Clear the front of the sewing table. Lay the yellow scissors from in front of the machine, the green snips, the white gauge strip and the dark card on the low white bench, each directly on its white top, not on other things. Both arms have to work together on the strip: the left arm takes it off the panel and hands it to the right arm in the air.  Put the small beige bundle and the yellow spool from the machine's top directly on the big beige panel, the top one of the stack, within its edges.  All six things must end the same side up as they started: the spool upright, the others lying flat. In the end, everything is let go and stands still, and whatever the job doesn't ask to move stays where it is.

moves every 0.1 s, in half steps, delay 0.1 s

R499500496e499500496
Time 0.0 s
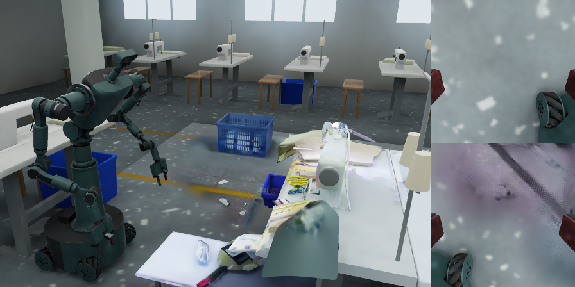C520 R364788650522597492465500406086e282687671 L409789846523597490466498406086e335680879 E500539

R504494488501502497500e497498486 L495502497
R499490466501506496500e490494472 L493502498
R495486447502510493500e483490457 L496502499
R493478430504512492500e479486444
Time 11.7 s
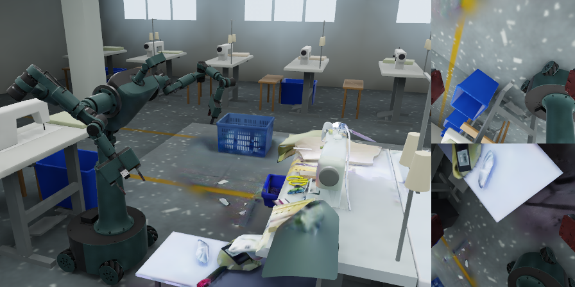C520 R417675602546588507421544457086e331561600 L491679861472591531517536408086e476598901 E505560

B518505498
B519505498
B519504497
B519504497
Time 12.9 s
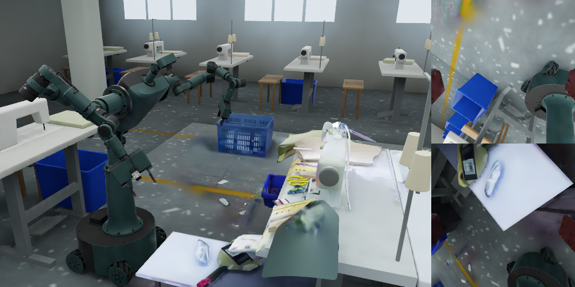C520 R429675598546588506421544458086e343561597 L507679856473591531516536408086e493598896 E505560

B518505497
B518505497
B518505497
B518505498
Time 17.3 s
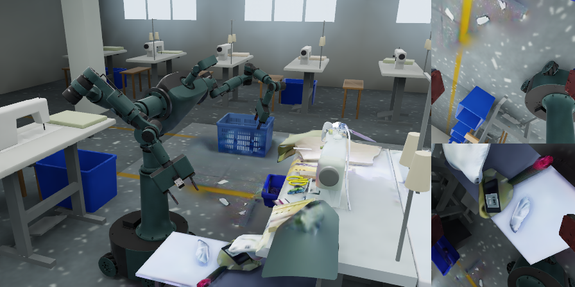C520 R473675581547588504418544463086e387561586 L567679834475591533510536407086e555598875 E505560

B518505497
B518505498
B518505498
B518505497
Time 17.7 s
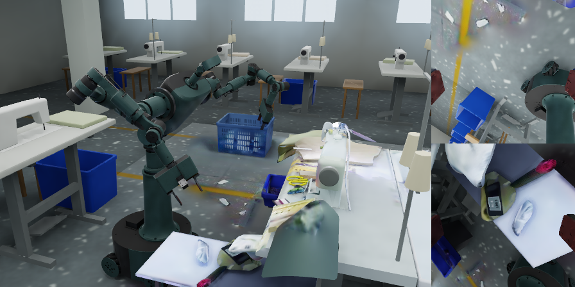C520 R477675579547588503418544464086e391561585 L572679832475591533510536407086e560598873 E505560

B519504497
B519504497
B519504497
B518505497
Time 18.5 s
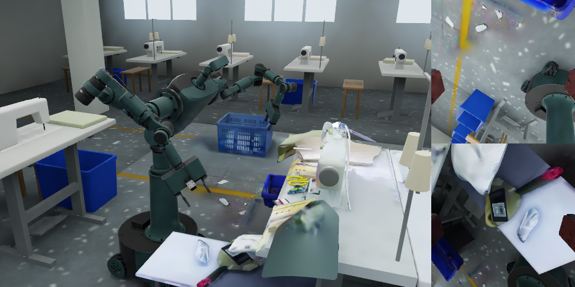C520 R485675576547588503418544464086e399561582 L583679828475591533509536407086e571598869 E505560

B519504497
B519505497
B518505497
B518505497
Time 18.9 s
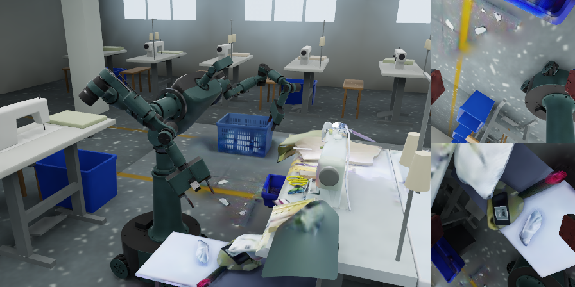C520 R489675574547588503418544465086e403561581 L588679826475591533508536407086e577598867 E505560

B518505498
B518505498
B518505497
B518504497
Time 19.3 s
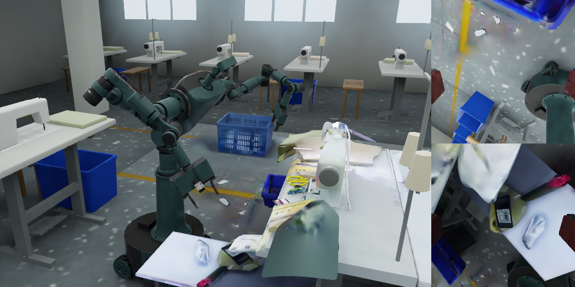C520 R493675573547588502417544465086e407561579 L594679823475591534508536407086e583598864 E505560

B519504497
B519504497
B519505497
B518505498
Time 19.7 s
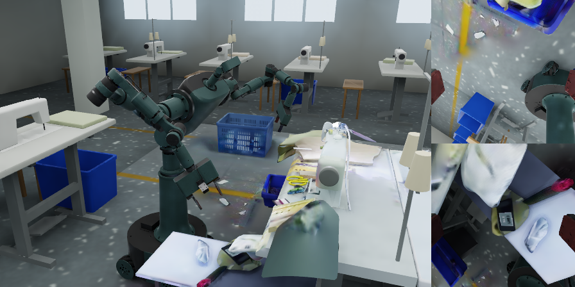C520 R496675571547588502417544466086e411561578 L598679821476591534507536407086e588598862 E505560

B518505498
B518505498
B518504497
B518504497
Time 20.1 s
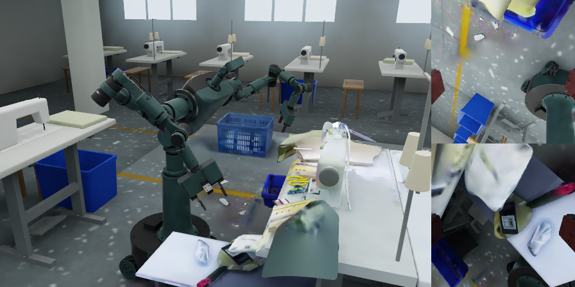C520 R501675569547588502417544466086e415561577 L604679819476591534507536407086e593598860 E505560

B518504497
B518505497
B519505497
B519505497
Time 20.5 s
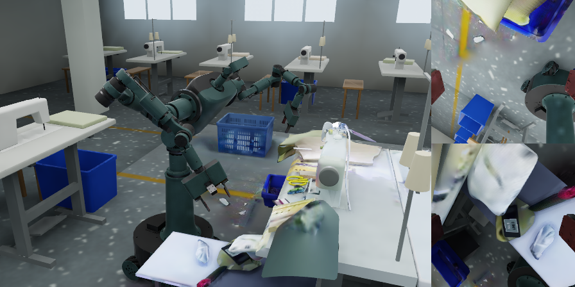C520 R504675567547588502417544467086e418561576 L609679816476591534506536407086e599598858 E505560

B519505497
B518505498
B518504498
B518504497
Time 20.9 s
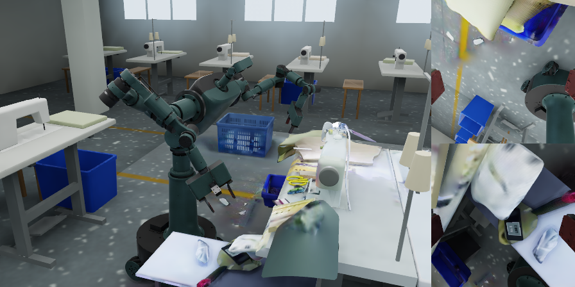C520 R509675565547588501417544467086e423561574 L615679814476591534505536407086e605598855 E505560

B518504497
B514504498
B509503499
hold
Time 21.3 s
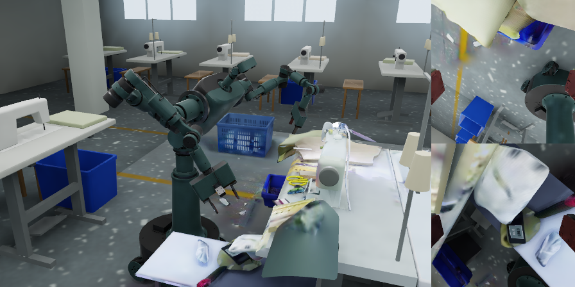C520 R512675564547588501417544468086e426561573 L619679812476591534505536407086e609598853 E505560

hold
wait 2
L512502483497502497500e505498491
L537504432487508486500e520492467
L558506368476516476500e536490439
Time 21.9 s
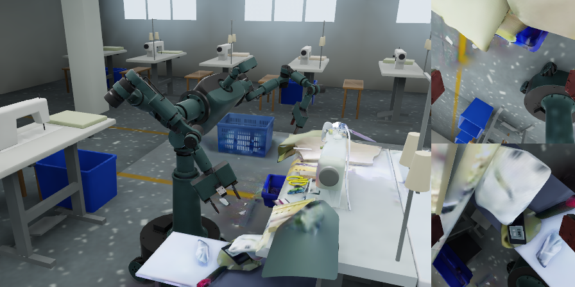C520 R512675564547588501417544467086e427561573 L622679808480593532504534406086e611598851 E505560

L554504317465522476500e544498418
L530502292460524481500e543506412
L503500311462522489500e535514422
L491500374473516495500e520514449
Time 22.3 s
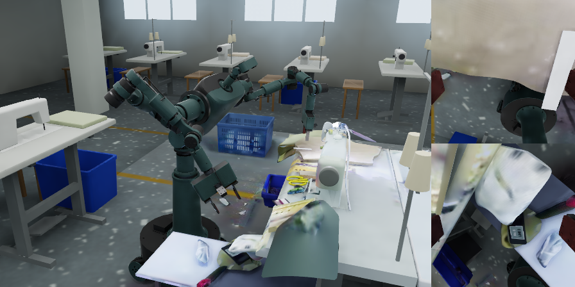C520 R512675564547588501417544467086e427561573 L631679769499600508493508401086e619598836 E505560

L493500452490506498500e508506479
L498500492
hold
hold
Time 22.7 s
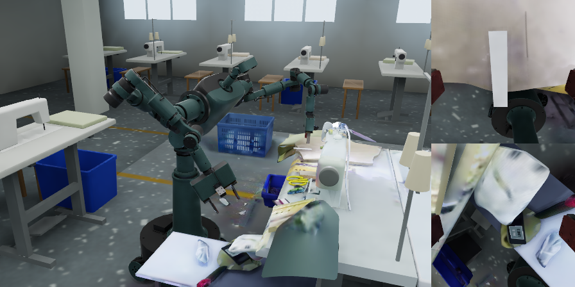C520 R512675564547588501416544468086e428560573 L630679757500600500488500401086e621599830 E505560

hold
R505498502497498503500e521486503
R518490505489486514500e559464508
R536486516482470524500e602450514
R560490543479458532500e642448520
R576504577481450535500e668462525
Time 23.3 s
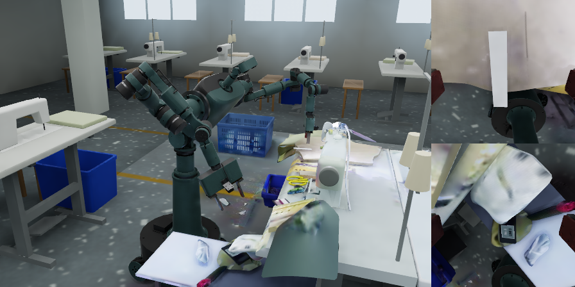C520 R518672566536593499418531452086e442554576 L630679757500600500488500401086e621599830 E505560

R580524610487444535500e678484532
R573536632493446532500e668506534
R553534623498458523500e629518530
R529526586501472513500e581516522
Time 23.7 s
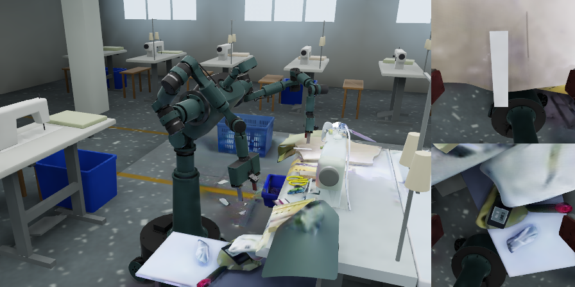C520 R535678594511599500442507419086e477551582 L630679758500600500488500401086e621599830 E505560

R509512533503490505500e531508510
R500502504
hold
hold
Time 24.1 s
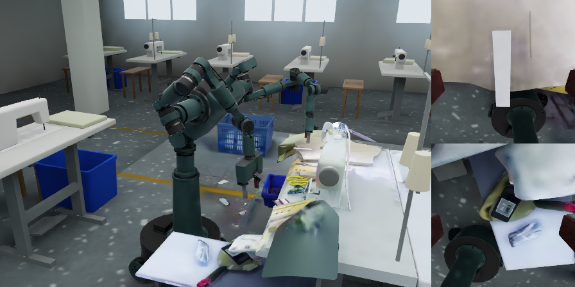C520 R536679598509600502445506417086e485552584 L630679758500600500488500401086e621599831 E505560

hold
R515502504496494500500e517502508
R559506519488478499500e554514521
R613512549484458499500e596536535
R657518595480448496500e625560550
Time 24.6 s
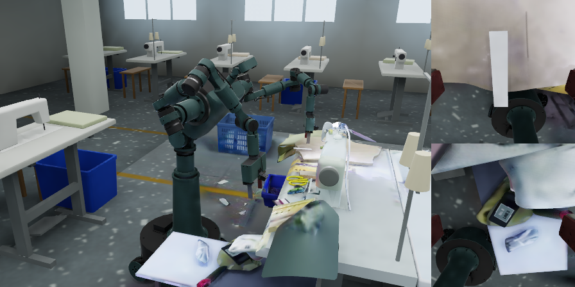C520 R545680600509600497455501411086e492555588 L630679757500600500488500401086e621599830 E505560

R678522649484444490500e637582566
R671524696493446486500e629600579
R645520726502456486500e615608585
R610510713507468486500e588602585
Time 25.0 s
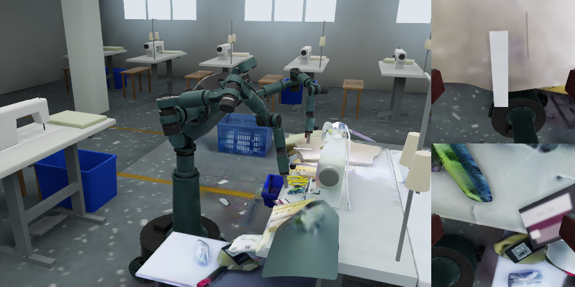C520 R581684634520598494493495400086e518572601 L630679758500600500488500401086e621599830 E505560

R570504670509480491500e558582568
R534500606506490495500e532550545
R510500541e510518517
R502502508
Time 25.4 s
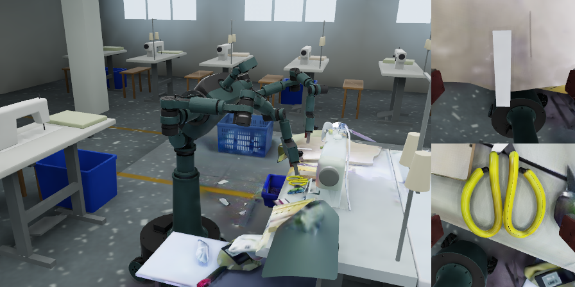C520 R594684666527596502506500400086e531587614 L630679758500600500488500401086e621599831 E505560

hold
hold
hold
R504512498501500502461 L503512501500498500460
R507522497501502502461 L505524502500498500460
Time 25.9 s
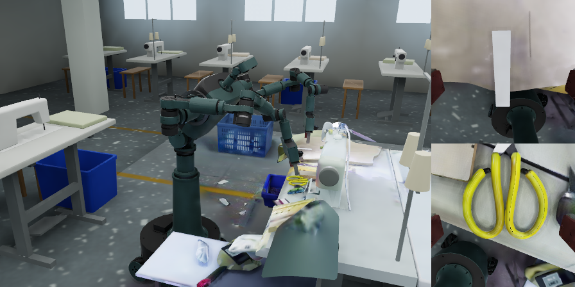C520 R595685666527596502506500400079e531587614 L630680758500600500489500401079e621599831 E505560

R505526497500502500475 L505526502501498502462
R505528497500500500493e503500516 L505526502501498502480
R507524497e504498518 L505524502500498500492
R505524497 L503524501
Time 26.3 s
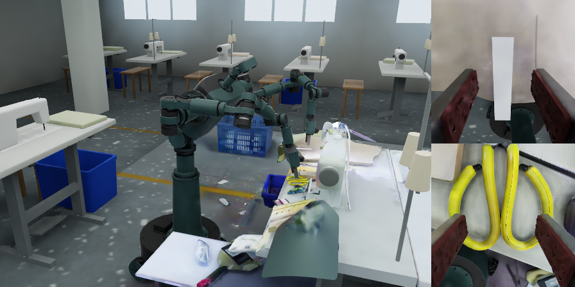C520 R596691665526597501505500400049e532590616 L631685758500600500490500400036e622601830 E505560

R504526500 L502526499
R504528500 L500528500
R503520501 L500520500
R501514502 L500514500
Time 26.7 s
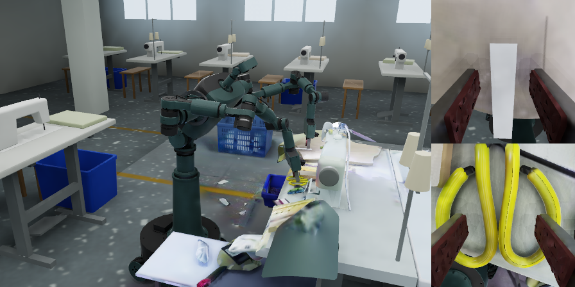C520 R597696665526597501504500400048e533593617 L632690759500600500491500400034e622604830 E505560

R501512502 L500512500
R500510500 L500510500
R502510499 L500510500
R502508499 L500510500
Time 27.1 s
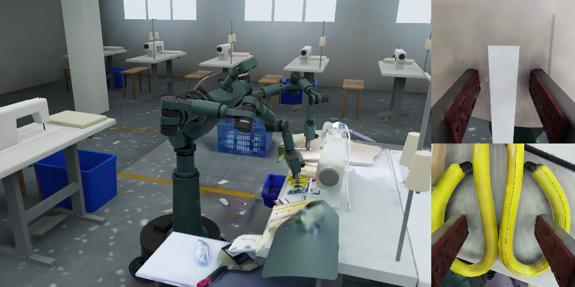C520 R598698665526597501505500400048e533594618 L632693759500600500491500400034e622605830 E505560

R500508500 L500508500
R500504500500502500467 L500504500500500500474
R500502500500502500467 L500502500500500500474
R500500500500500500481 L500502500500500500488
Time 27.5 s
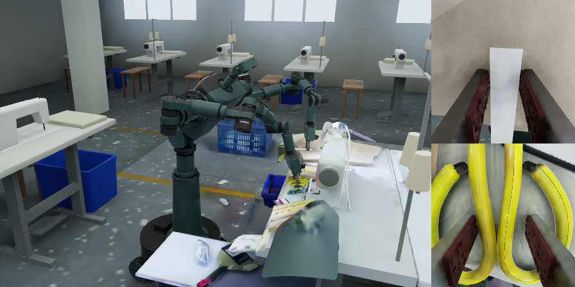C520 R598699664526596501504500400031e533595618 L632693758500600499490499400020e622605829 E505560

R500500500500500500489 L500500500500500500489
R500502500500500500489 L500500500500500500489
R498502501500500500489 L500502500500500500489
R498490501 L497490499
R498482501 L497476499
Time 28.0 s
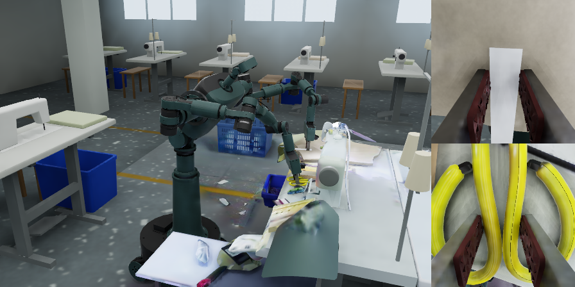C520 R598699664526596501504500400027e533595618 L632693758500600500490500400019e622605829 E505560

R497490499 L500482500
R497486499 L492484502
R495480503 L485480505
R493478503e495474504 L485478505
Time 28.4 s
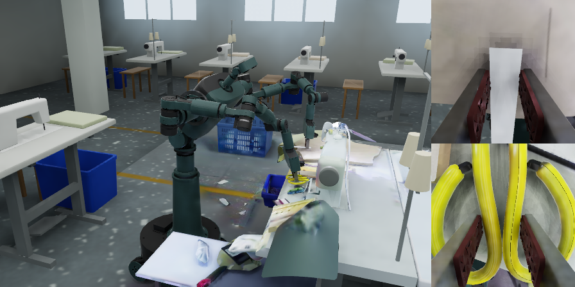C520 R597696665526597501504500400027e533593618 L630690759500600500491500400019e622604830 E505560

R492480502e493474503 L485478505
R496484500 L488486503
R496484502 L488484503
R495480503 L485480505
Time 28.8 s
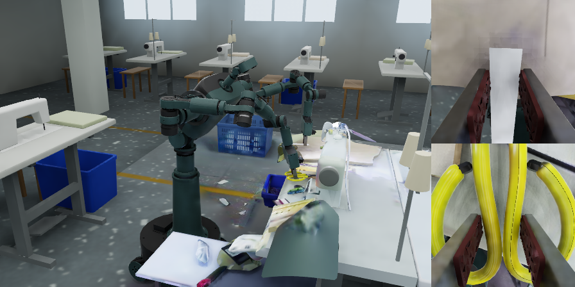C520 R595692666526597501505500400027e532588618 L627686760500600500491500400019e621602832 E505560

R494478501 L483478506
R494480501 L483480506
R496486500 L488484503
R498494501 L496492500
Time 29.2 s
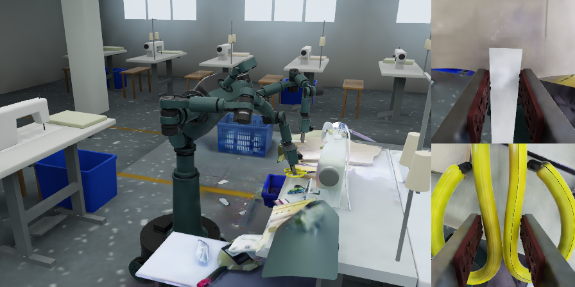C520 R594688666526597501505500400027e531585618 L624682761500600500491500400019e620601834 E505560

hold
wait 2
R497498499e499498498
R493498499500504500490e497492499
R486498498502508499490e495484498
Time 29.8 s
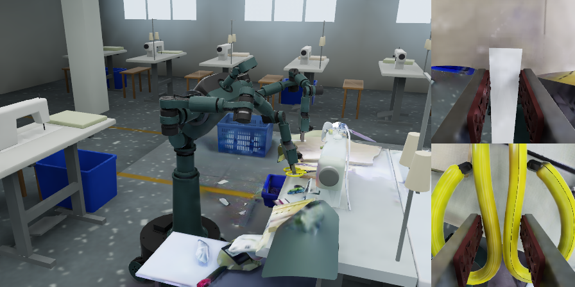C520 R593687666526597501504500400027e530584618 L624681761500600500491500400019e620600834 E505560

R478496495502510499490e490478498
R470496492502514499490e488472499
R462496489502518499490e487468500
R452498487501520502490e484464499
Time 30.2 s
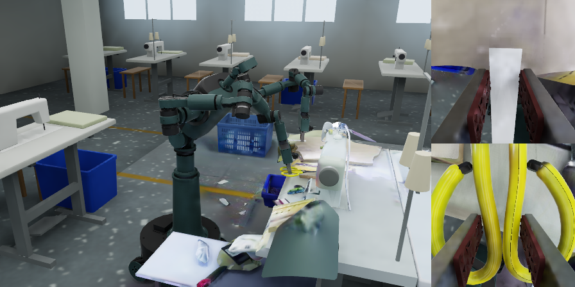C520 R588687665526596500493502400027e528579617 L624681761500600500491500400019e620600834 E505560

R446498483502522504490e482462499
R438498476503526503490e478456499
R431502470502530504490e474454501
R426502468503532505490e472456502
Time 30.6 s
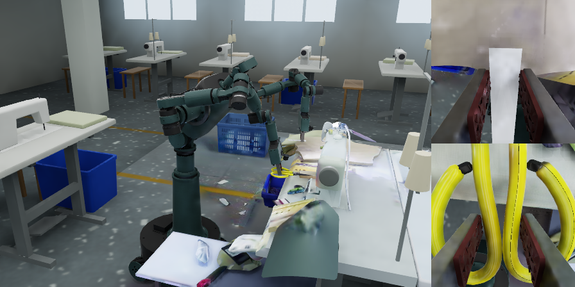C520 R575686661524597497474503404027e524570617 L624681761500600500491500400019e620600834 E505560

R420500465503534505490e470454501
R413500461503538505490e468454502
R410500458502538508490e466456503
R411498460502540508490e466458503
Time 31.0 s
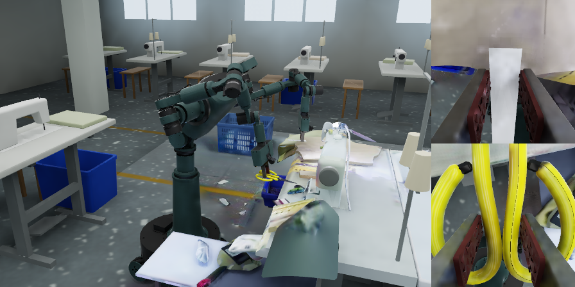C520 R557686653518598493448503415027e517561618 L624681761500600500491500400019e620600834 E505560

R409496461501540506490e465460505
R411496464501540506490e467462504
R414496467501538506490e467466504
R423494472503536505490e469470504
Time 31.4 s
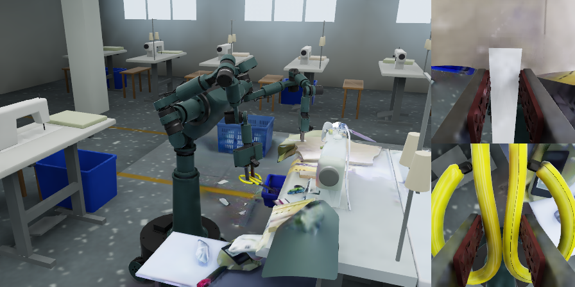C520 R538686645509599489424500435027e510552619 L624681761500600500491500400019e620600834 E505560

R430492477503532505490e470474503
R439494482500528504490e477480502
R451494485499524503490e481484502
R465496490501516502490e486488502
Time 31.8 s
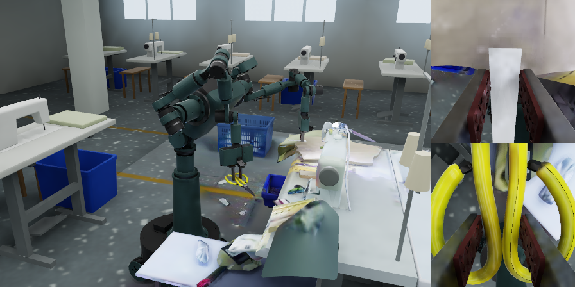C520 R523684640503599488410498456027e505547620 L624681761500600500491500400019e620600834 E505560

R480498496501508502490e492494502
R495500498e498498501
hold
hold
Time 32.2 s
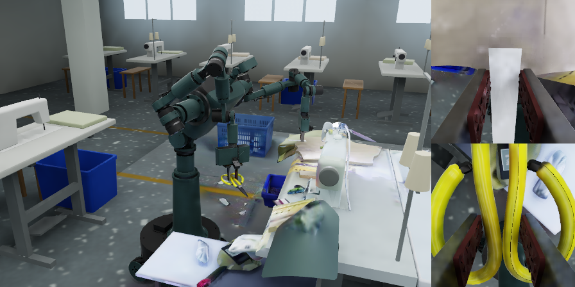C520 R519684639501599488408497461027e503546620 L624681761500600500491500400019e620600834 E505560

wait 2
R499502498e503502497
R497510493499504503490e509510487
R492520484497510503490e519522474
R490530474497512503490e525534458
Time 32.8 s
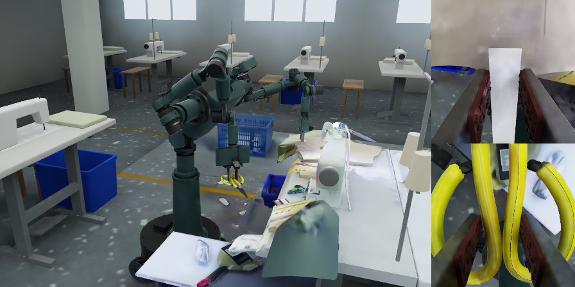C520 R519686637500599487407496464027e505549616 L624681761500600500491500400019e620600834 E505560

R486540465496514506490e530548446
R481550458494518507490e534560440
R476560454494520507490e533574434
R469568453494522505490e532586430
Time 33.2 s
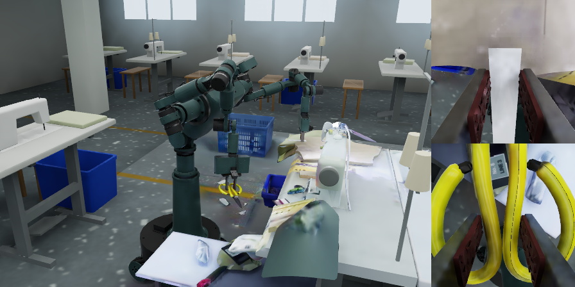C520 R516694630495599484404491475027e511559607 L624681761500600500491500400019e620600834 E505560

R462576451491524504490e528598427
R453586451491524504490e522612428
R445592453492526502490e512620431
R436592457491526500490e501624436
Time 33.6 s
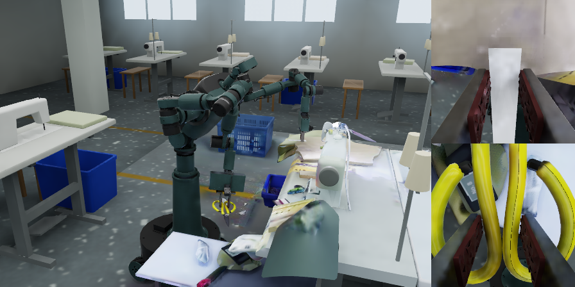C520 R508711619489597479401488495027e516580592 L624681761500600500491500400019e620600834 E505560

R428590463491524500490e490626441
R418588470492524497490e479628446
R410584478494524496490e470624454
R409576485496524495490e461616463
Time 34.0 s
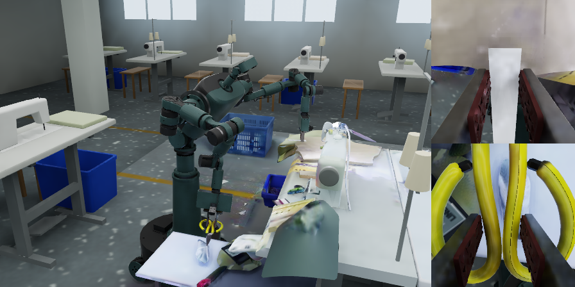C520 R493730611487596475402491515027e514607580 L624681761500600500491500400019e620600834 E505560

R403568494496522495490e455610470
R404558498497522495490e451602474
R408546505499520494490e449586480
R418534505499518494490e451572485
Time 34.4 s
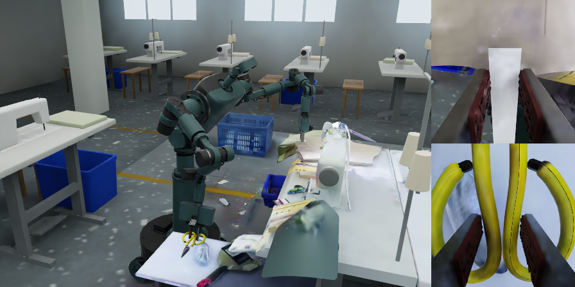C520 R474744610487596475406496533027e505629573 L624681761500600500491500400019e620600834 E505560

R427526509500514496490e456558490
R441518510501512497490e462546493
R456512509503510497490e471530494
R474506505e483518497
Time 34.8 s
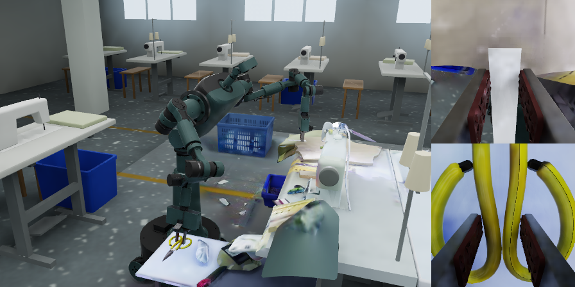C520 R459749611488596476410499543027e496641571 L624681761500600500491500400019e620600834 E505560

R490502502e493506499
hold
hold
hold
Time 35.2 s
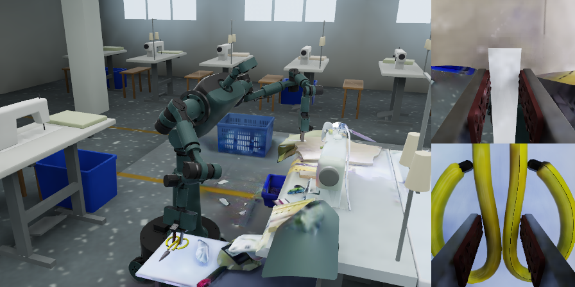C520 R457750612488597477410499544027e494643571 L624681761500600500491500400019e620600834 E505560

hold
R500512500
R500524500
R500528500
R498526501
R498526501
